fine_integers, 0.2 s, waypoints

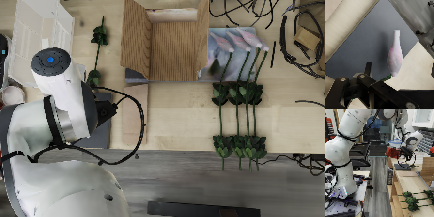R 525 368 103, -25 29 -93, -62 69 38, 88. Camera 469 -8 865, 12 15 -98, 2 -99 -15
52524,36754,10304,10542,-27627,-5464,8800

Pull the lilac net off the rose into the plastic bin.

52666,37819,7651,10538,-27567,-5502,8800
